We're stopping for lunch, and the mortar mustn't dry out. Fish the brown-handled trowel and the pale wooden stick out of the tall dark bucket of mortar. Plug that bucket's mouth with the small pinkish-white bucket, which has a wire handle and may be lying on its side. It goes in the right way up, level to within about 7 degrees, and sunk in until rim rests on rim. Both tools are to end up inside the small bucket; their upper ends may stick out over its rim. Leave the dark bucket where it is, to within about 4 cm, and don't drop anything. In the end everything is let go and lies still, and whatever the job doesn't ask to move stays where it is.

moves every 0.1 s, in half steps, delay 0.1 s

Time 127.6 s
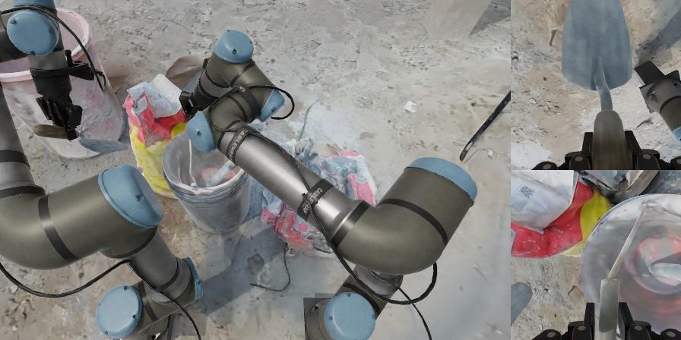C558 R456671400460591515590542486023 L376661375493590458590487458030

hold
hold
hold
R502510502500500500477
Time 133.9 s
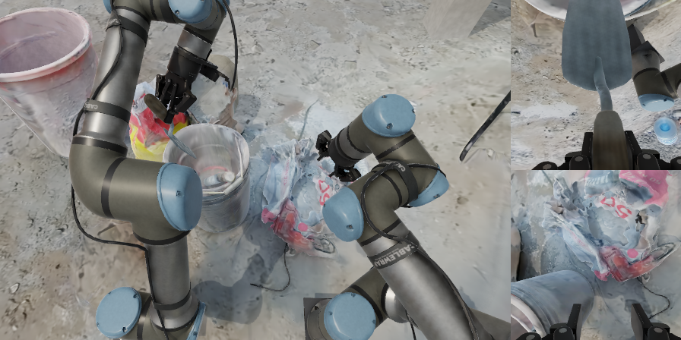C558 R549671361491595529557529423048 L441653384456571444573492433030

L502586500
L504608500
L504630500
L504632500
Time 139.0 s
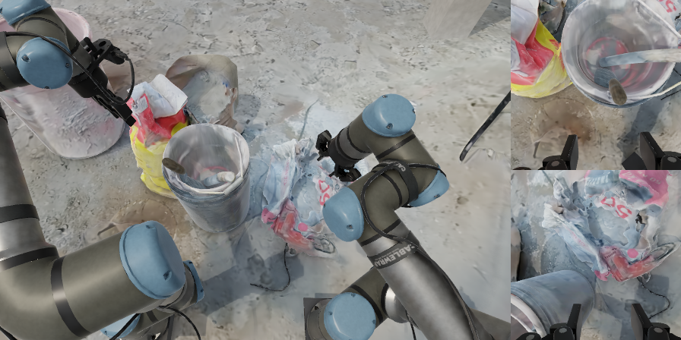C558 R549671361491595529557529423048 L416654385525597504579482441058

done
